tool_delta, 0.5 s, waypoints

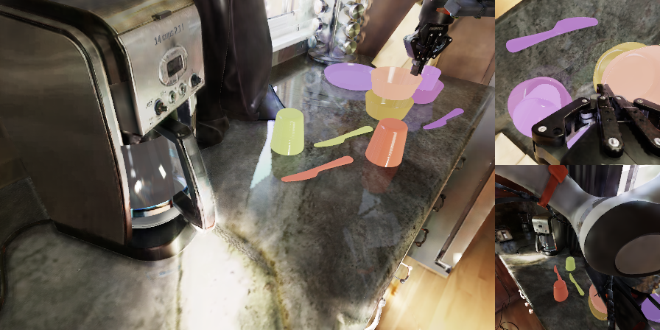R 428 307 807, -5 100 -2, -95 -6 -32, 3. Camera 424, 1 60 80, 100 -1 0

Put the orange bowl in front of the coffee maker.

R619618462500500500497
